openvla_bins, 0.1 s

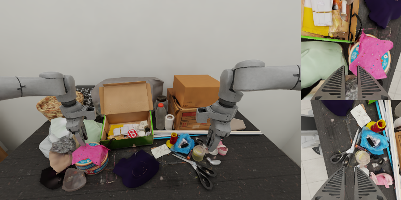R 282 220 578, -1 86 50, 18 -49 85, 28. L -361 224 663, -1 87 50, 23 49 -84, 35. Base. Camera 649, 1 -86 -50

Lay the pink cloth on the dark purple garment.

128 128 128 128 128 128 61 128 129 129 128 128 128 77 128 128 128
